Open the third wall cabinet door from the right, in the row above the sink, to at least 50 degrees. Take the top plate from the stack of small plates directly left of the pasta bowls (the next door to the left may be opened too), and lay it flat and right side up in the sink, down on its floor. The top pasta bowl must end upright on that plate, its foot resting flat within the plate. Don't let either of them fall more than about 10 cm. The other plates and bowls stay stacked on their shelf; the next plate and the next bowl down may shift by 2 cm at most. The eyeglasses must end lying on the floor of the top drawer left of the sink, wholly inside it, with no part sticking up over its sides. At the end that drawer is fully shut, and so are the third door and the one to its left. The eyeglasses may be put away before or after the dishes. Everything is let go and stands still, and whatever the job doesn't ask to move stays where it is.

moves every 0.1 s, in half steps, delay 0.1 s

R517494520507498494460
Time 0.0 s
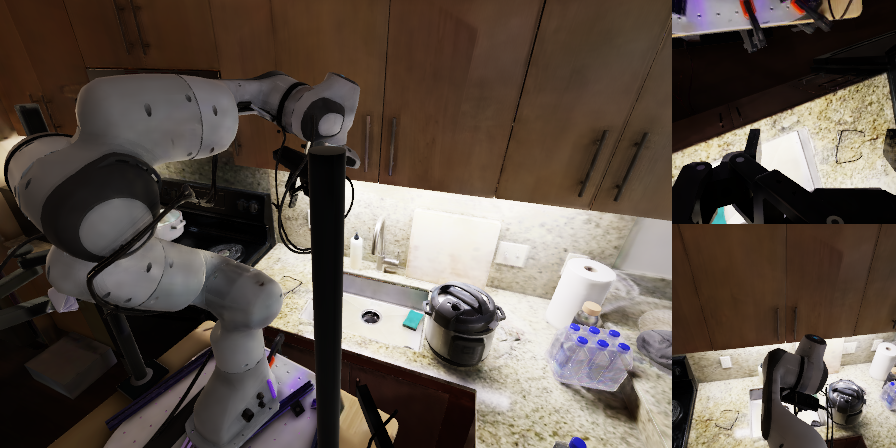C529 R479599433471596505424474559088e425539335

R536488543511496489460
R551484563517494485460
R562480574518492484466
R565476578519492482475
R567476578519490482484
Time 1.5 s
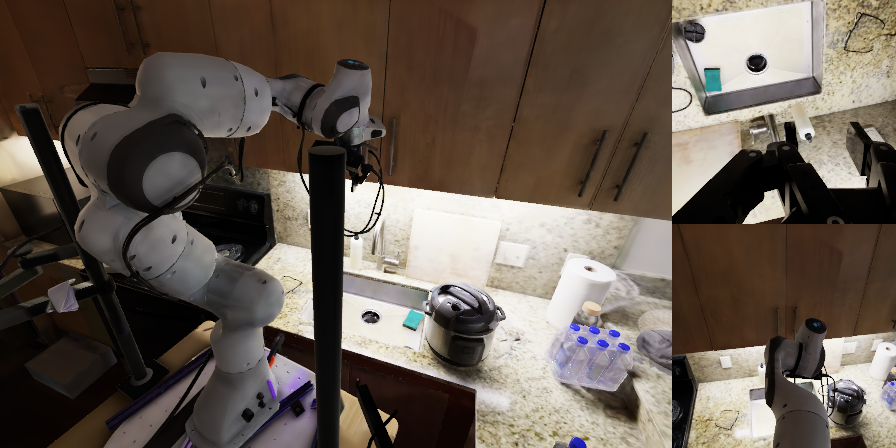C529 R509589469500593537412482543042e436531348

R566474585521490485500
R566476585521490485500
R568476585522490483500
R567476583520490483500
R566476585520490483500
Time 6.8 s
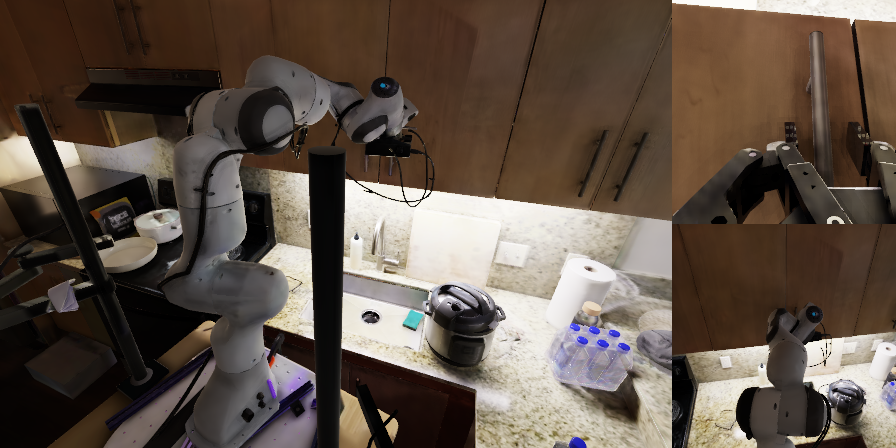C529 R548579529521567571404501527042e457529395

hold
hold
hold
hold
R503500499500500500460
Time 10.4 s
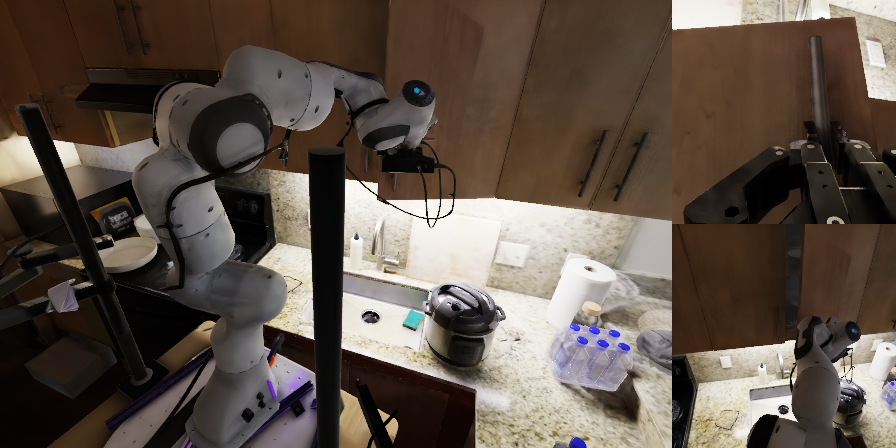C529 R546579491503568574400500505014e453526367

R538500375501494498490
R544500375501494498490
R550500378501494498490
R552500383501494498490
R559500386499494497490
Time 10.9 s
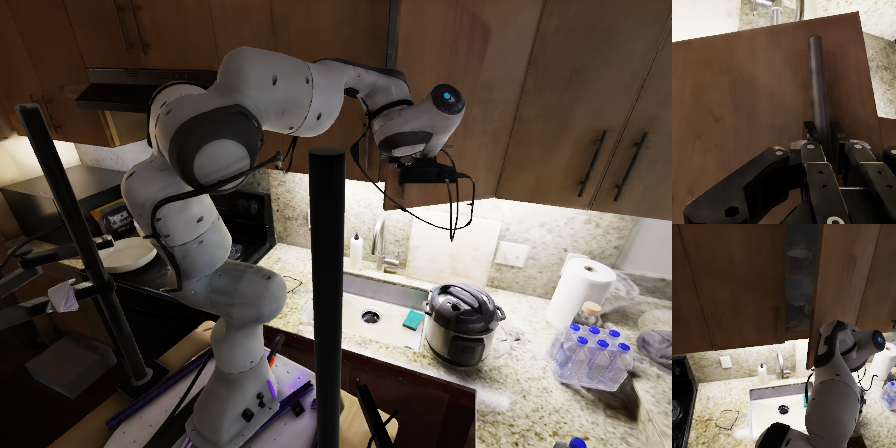C529 R552579471497566575400499496014e453527360

R564500390499492497490
R564500395498494499490
R569500399496492498490
R574500403496492498490
R572500411497492501490
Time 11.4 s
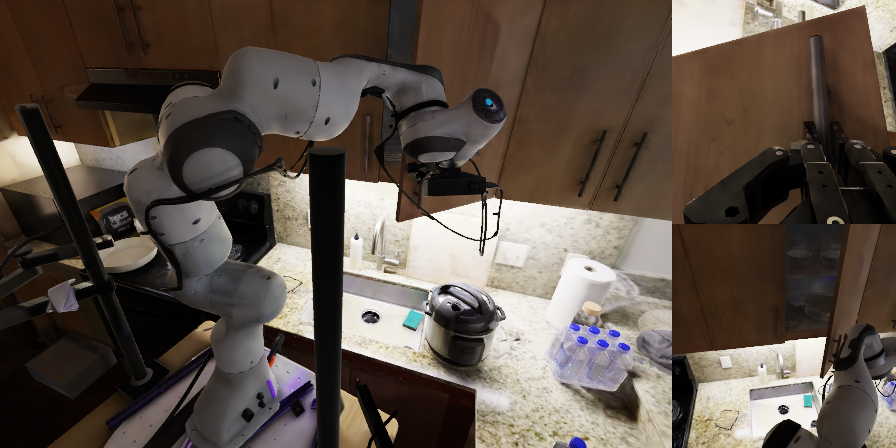C529 R560579456493566575401501490014e455528360

R576500417497492501490
R580500419497490501490
R583502422496492500490
R589502423494492498490
R591502430491492496490
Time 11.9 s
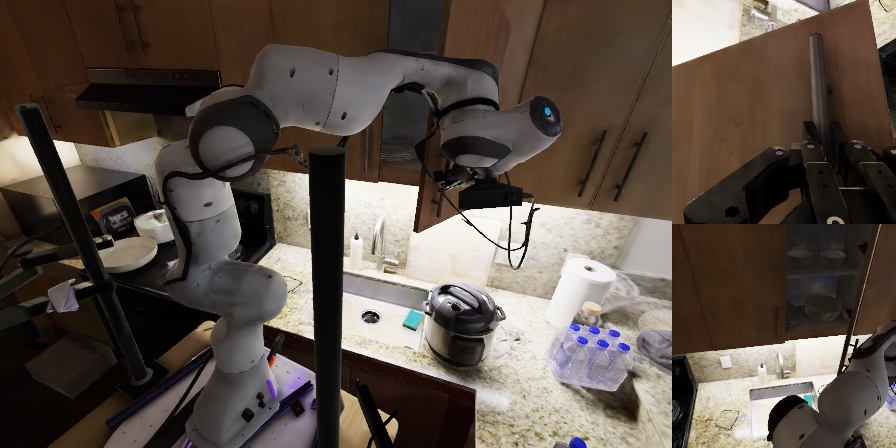C529 R570579443485564576402499481013e463528373

R588502435489494495490
R583502442489496495490
R578502450489500495490
R570502458489502495490
R562502466491504496490
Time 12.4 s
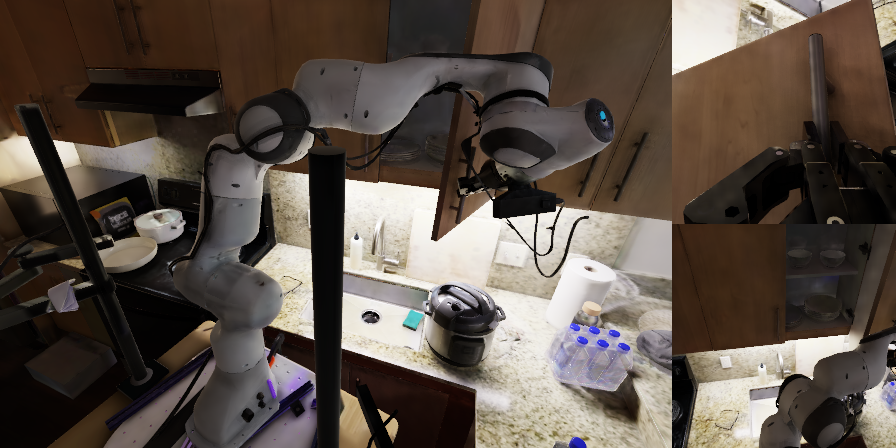C529 R579579435480564574403499474013e476534392

R556502471493504497490
R550502475493504497490
R548502479493504495490
R545502480495504496490
R545502482495504496490
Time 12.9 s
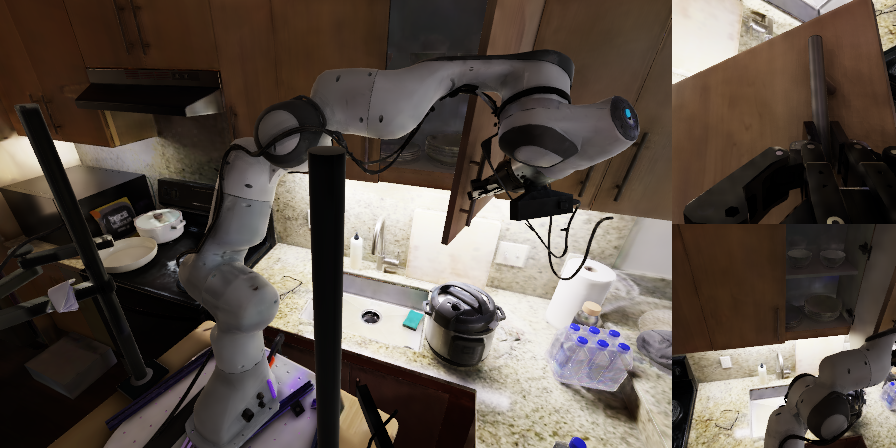C529 R584579431478565573404499472013e483538394

R539502484495506496490
R536502487494506498490
R530502491494506498490
R527502492496506498490
R525502493496506498490
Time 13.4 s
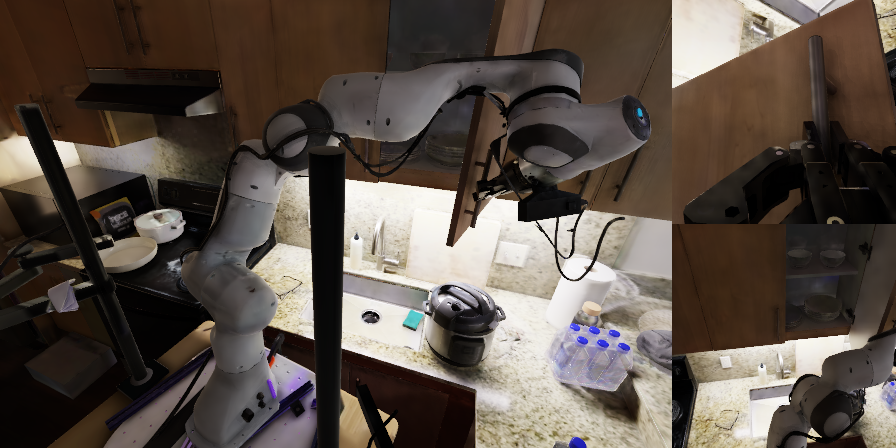C529 R587579430478566572404500471013e487540394

R524502495496508498490
R521502496496506498490
R518502499496506498490
R513502501498506499490
R510502502
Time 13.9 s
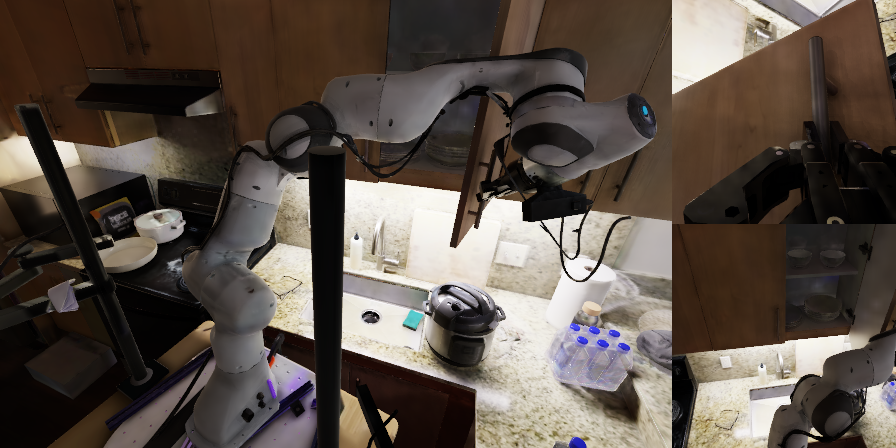C529 R589579428479567572404500472013e488541394

R507502503
R507502505
R507502505
R504502506
R504502506500502500514
R504502506500502500511
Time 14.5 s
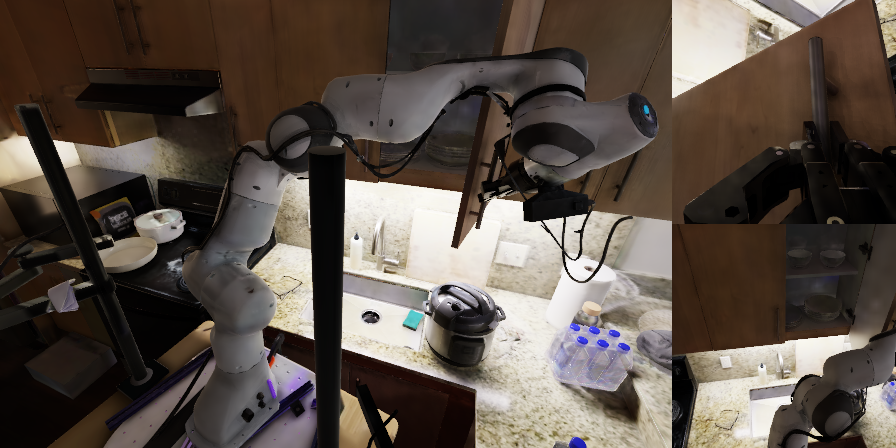C529 R589579428480567572404500473013e488541394

R504502506500502500511
R496500505
R492496503
R492494503
R492496503
R492496503
R492496503
R492496503
R492496503
R492496503
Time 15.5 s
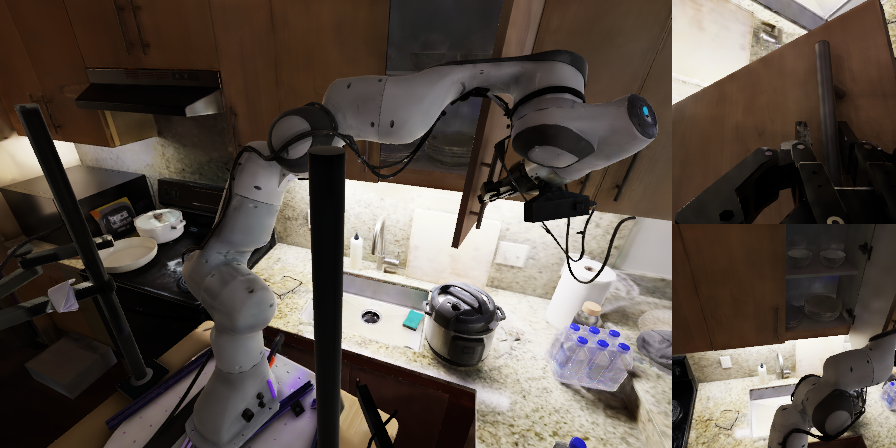C529 R591580429481567571403500474025e489542395

R493496501
R499478478
R504462454
R504448430501500503500
R504438413499502506500
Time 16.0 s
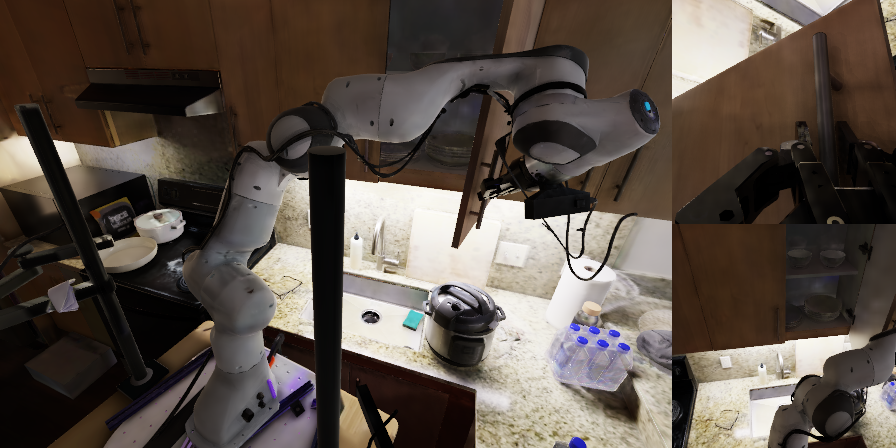C529 R590577427481567572403500474025e488541394

R485448413496510514500
R467460419494518519500
R458474434493520521500
R436482447491526527500
R419486455491532531500
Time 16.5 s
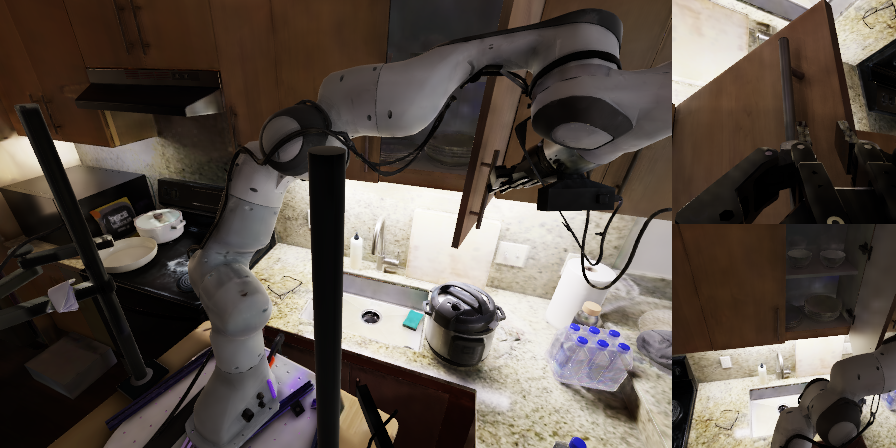C529 R587567413482567572402492483025e487539387

R432494471494524524500
R426496495499528523500
R419504511498532525500
R433508515500526522500
R419506531506526522500
